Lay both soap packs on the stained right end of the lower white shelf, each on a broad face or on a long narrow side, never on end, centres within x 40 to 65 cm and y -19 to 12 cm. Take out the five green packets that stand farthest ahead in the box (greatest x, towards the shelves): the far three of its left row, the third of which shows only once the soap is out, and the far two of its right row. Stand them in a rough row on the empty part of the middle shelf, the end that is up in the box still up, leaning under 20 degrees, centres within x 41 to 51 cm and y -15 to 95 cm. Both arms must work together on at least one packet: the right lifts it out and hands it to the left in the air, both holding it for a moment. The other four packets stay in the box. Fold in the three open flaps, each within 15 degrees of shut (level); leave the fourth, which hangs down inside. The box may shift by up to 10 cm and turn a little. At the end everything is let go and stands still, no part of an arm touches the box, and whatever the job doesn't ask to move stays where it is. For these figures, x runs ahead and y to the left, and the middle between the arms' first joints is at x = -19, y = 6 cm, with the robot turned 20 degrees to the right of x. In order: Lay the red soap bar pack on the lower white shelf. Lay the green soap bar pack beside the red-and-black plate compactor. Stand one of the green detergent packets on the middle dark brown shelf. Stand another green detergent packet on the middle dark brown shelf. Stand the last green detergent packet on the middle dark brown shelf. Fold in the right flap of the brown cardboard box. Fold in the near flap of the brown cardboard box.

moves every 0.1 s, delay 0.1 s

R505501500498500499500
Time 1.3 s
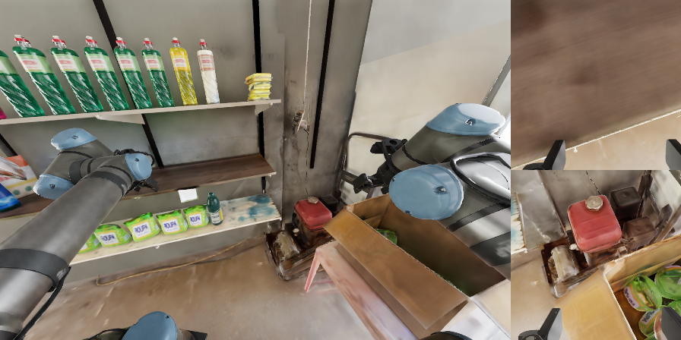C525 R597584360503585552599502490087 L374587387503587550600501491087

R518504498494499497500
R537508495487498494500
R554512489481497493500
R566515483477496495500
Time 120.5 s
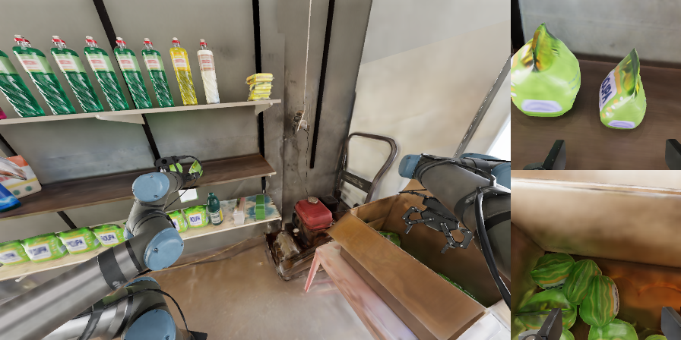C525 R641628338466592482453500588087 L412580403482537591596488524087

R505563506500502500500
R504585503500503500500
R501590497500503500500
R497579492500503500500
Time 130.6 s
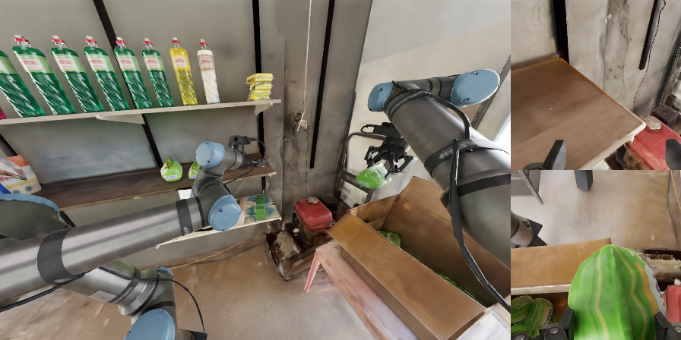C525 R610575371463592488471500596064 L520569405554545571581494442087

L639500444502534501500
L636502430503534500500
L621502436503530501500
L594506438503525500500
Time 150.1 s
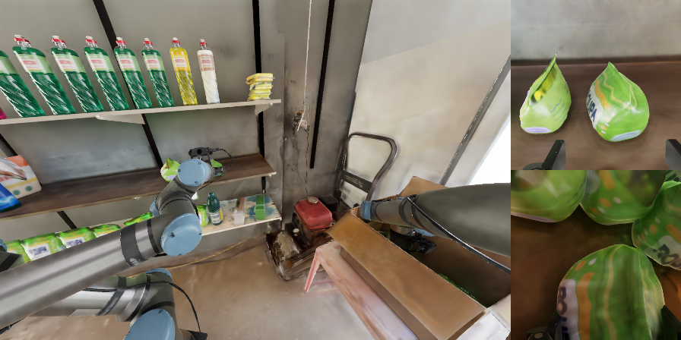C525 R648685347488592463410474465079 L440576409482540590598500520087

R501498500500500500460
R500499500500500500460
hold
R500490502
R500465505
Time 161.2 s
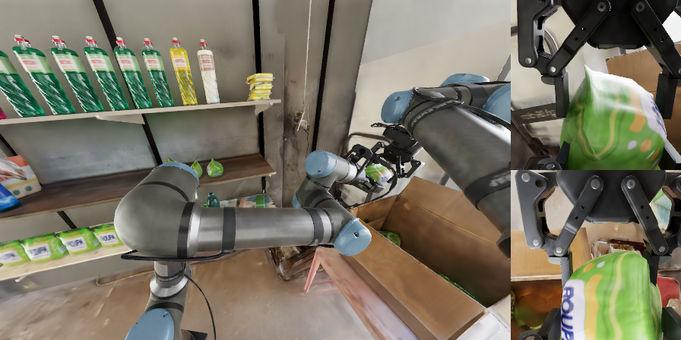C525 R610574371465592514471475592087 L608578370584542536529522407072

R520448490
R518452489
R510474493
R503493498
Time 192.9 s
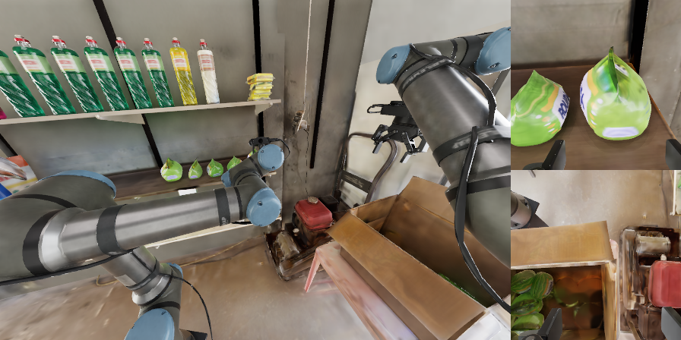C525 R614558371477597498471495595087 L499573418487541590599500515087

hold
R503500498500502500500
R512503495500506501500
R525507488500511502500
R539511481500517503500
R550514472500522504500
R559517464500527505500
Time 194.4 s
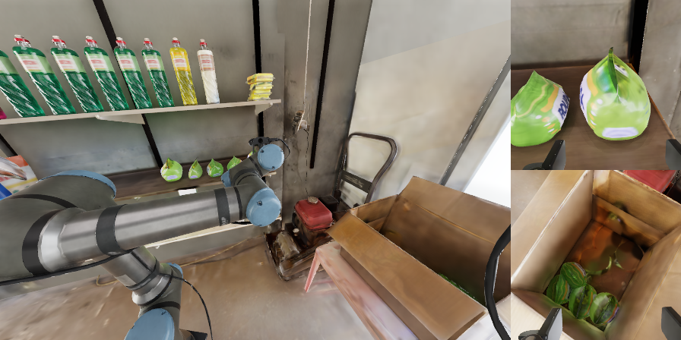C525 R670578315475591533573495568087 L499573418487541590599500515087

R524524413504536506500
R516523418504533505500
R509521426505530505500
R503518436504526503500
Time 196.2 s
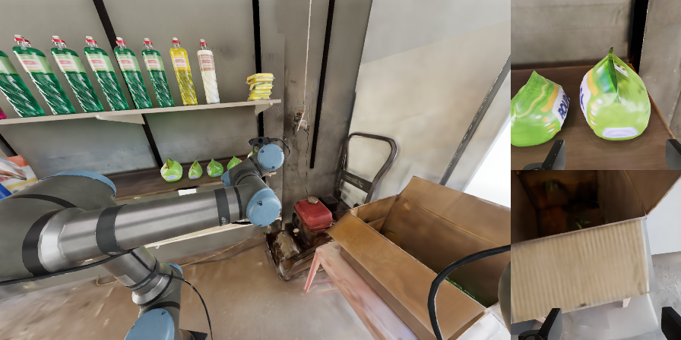C525 R680613268493578562600501510087 L499573418487541590599500515087

R491594498516501501500
R489563499511501500500
R494529500505501500500
R498508500
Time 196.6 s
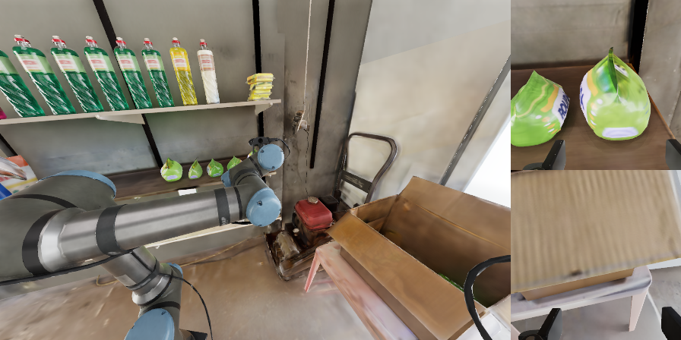C525 R677639268494568573600500509087 L499573418487541590599500515087

hold
hold
hold
R498509508
R493527526
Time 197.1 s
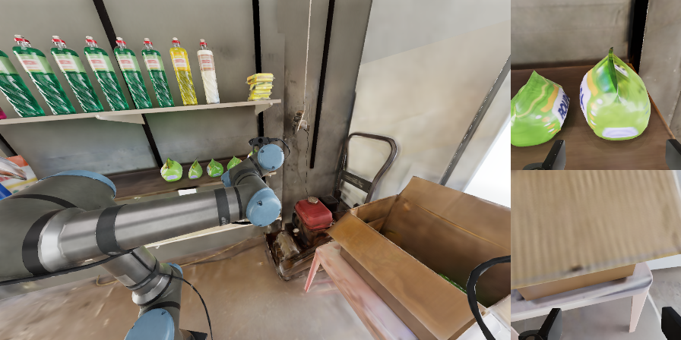C525 R677639268494568573600500509087 L499573418487541590599500515087

R487542541
R485538539
R491519521
R497504506
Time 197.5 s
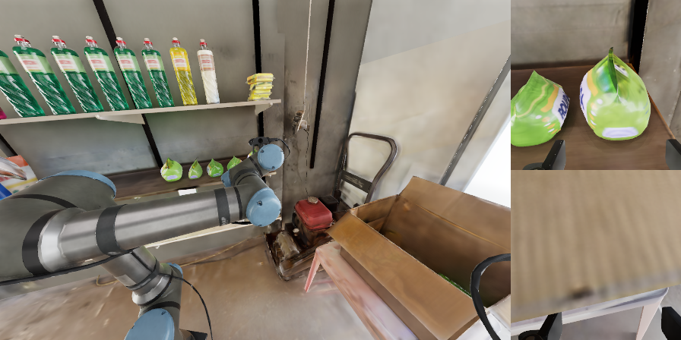C525 R672652280493568573600500509087 L499573418487541590599500515087

hold
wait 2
R503491500
R507467501
R509437502
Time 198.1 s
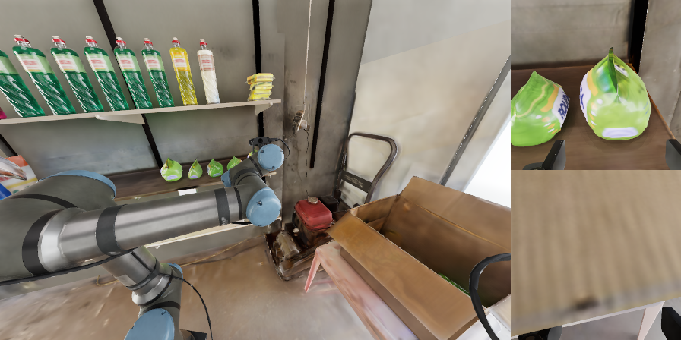C525 R673648280493568573600500509087 L499573418487541590599500515087

R506412503
R498403505
R491412504
R490438503
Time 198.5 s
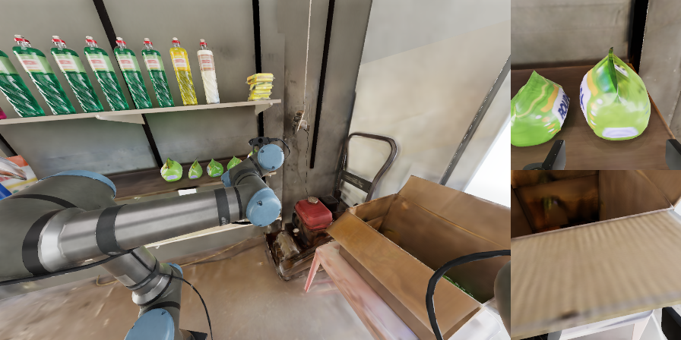C525 R674616281493568573600500509087 L499573418487541590599500515087

R494471501
R499493501
hold
hold
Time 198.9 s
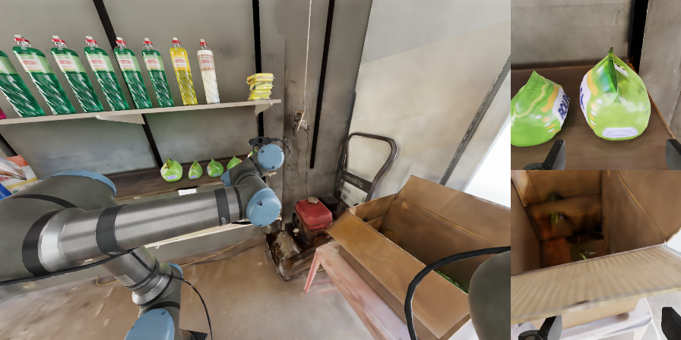C525 R672609282494568573600500509087 L499573418487541590599500515087

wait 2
R499501506499499500500
R495502522495497501500
R488504542490494502500
R481504560486493501500
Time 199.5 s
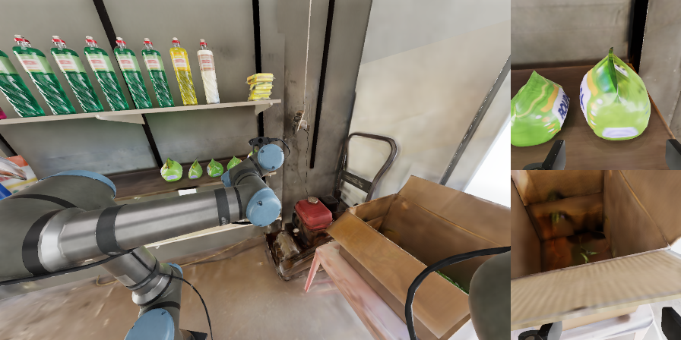C525 R671609288491572569599502512087 L499573418487541590599500515087

R476504568485494500500
R474501569486495497500
R474499563489497496500
R477497551492498495500
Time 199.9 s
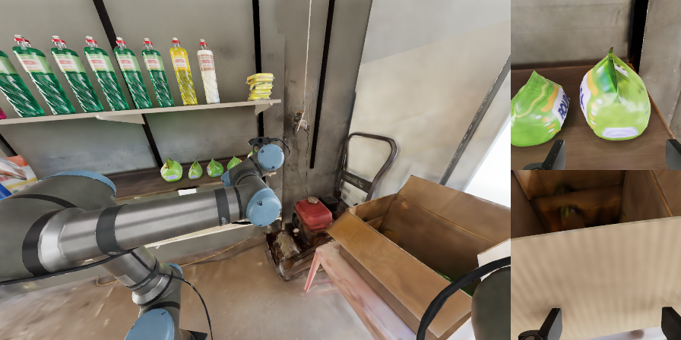C525 R662610313488583555598502519087 L499573418487541590599500515087

R484497533496499497500
R492498515
R498500503
hold
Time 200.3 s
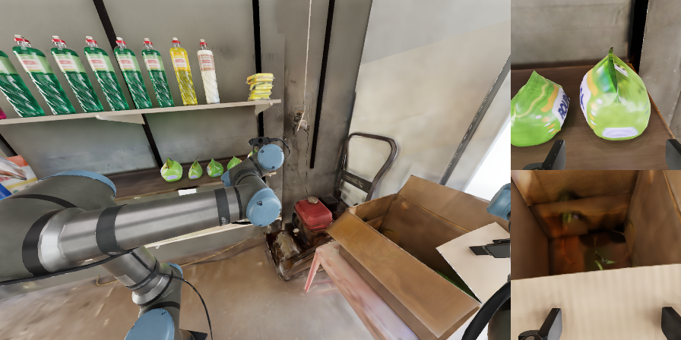C525 R658609321490585551598500519087 L499573418487541590599500515087

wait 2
R499511504
R497532511
R495541513
R496528508
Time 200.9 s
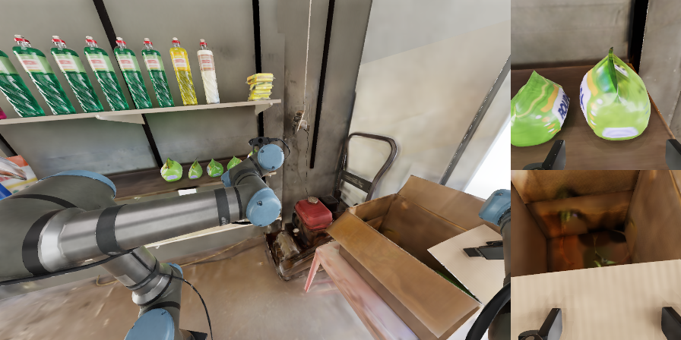C525 R657618324490585552598500519087 L499573418487541590599500515087

R499508502
hold
R499502500
R499502500
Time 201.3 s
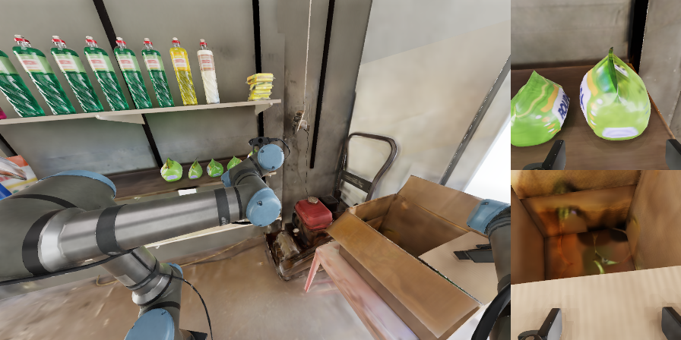C525 R657620325490585552598500519087 L499573418487541590599500515087

R499502500
R499502499
R499502499
R499502499
R499502499
R499502499
R499502499
R499502499
R499502499
R501498499498500499500
R505489499493499495500
R511473498488499490500
R515455497484498485500
R517442494482498482500
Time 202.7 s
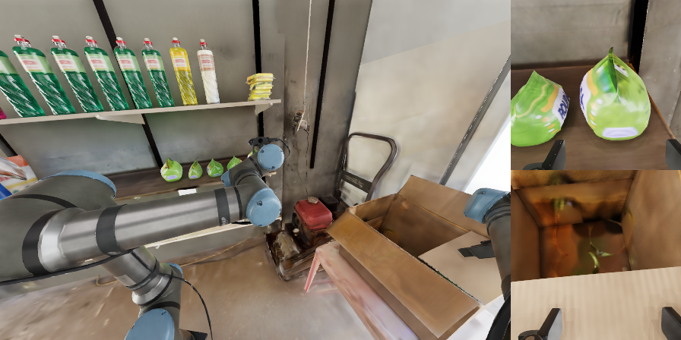C525 R660612324498591541597492521087 L499573418487541590599500515087

R516434491482498480500
R514433489485499480500
R510441489489499483500
R506460492493499489500
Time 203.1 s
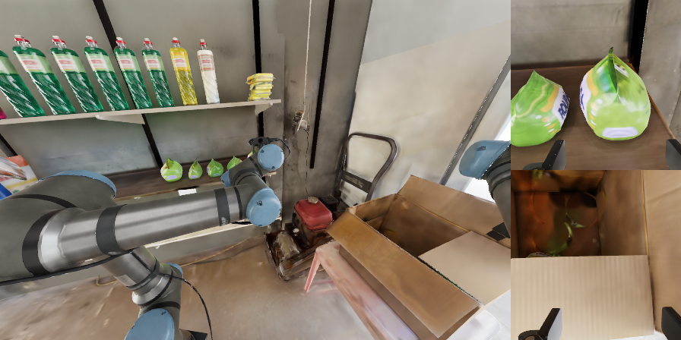C525 R665589321521595522593474526087 L499573418487541590599500515087

R503481496497500495500
R501495499
hold
hold
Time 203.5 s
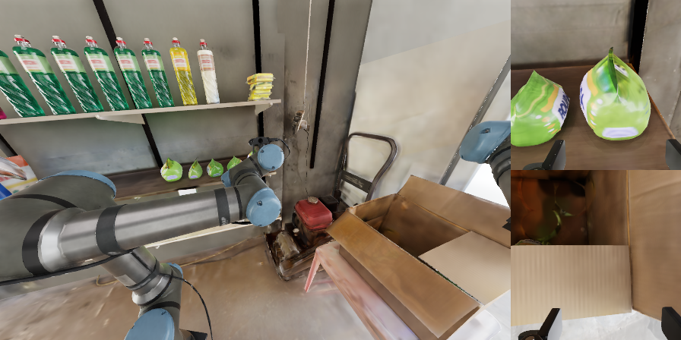C525 R666584320525595520592471527087 L499573418487541590599500515087

hold
R517499508501500497500
R556498524503500492500
R592500534504500487500
R588502529504500488500
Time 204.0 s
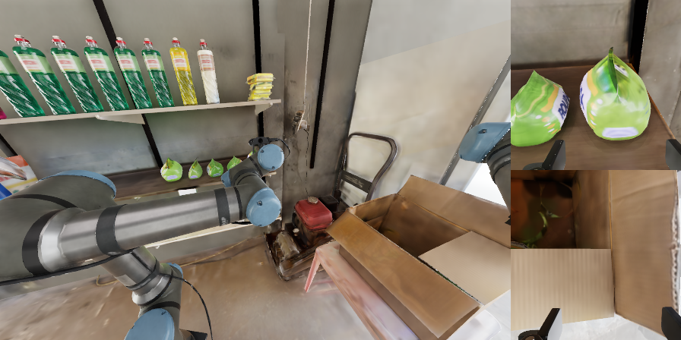C525 R682584326532592523589462526087 L499573418487541590599500515087

R549502513502500493500
R514501503
hold
hold
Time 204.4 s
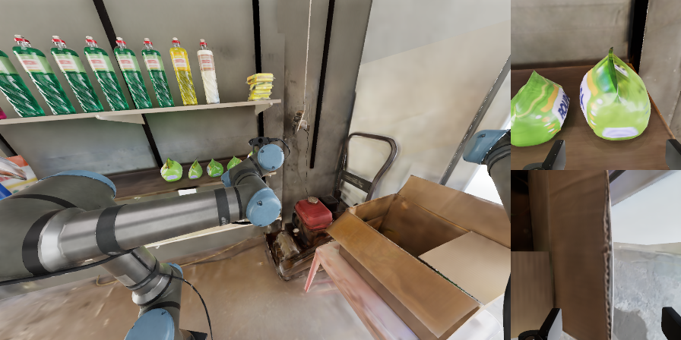C525 R694584330538589524586456525087 L499573418487541590599500515087

hold
R503521502499500502500
R506560503498500504500
R506577502498500505500
R502552500499500503500
R500516499
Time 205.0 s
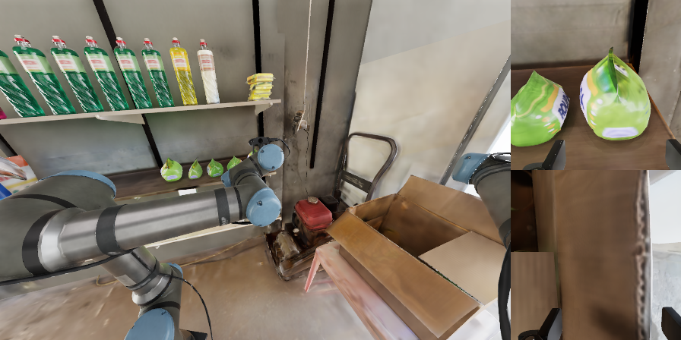C525 R696605330534591523588461526087 L499573418487541590599500515087

hold
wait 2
R496501499499500502500
R485502499498499506500
R469502497497499511500
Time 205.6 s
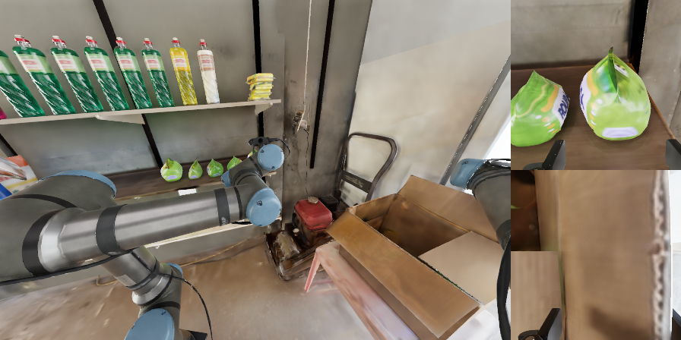C525 R694605330532592522589463527087 L499573418487541590599500515087

R454501496496499516500
R444499492494500518500
R441497489493500519500
R444494487493500517500
